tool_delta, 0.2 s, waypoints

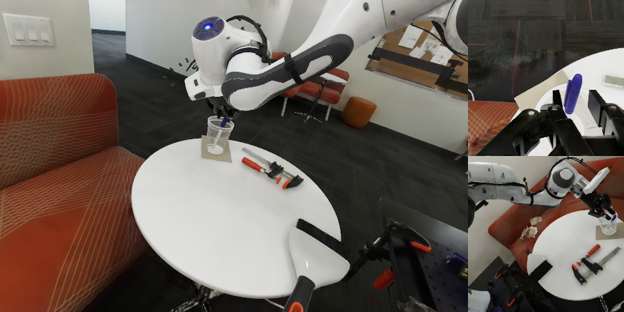R 43 297 740, 26 76 59, 92 0 -40, 34. Camera 424, 13 51 85, 97 -25 0

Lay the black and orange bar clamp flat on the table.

R504501490500500500501
